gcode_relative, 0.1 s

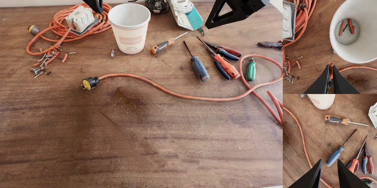R 502 -139 179, 28 32 -91, 75 -67 0, 29. L 597 142 155, 16 -5 -99, -29 -96 0, 7. Base. Camera 219 26 340, 50 -1 -87, 0 -100 0

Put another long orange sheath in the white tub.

T1 G91 G1 X0.0 Y0.0 Z0.0 A0.0 B0.0 C0.0 S30.4
T2 G91 G1 X7.9 Y-10.8 Z4.4 A-0.3 B-1.0 C-0.3 S0.0
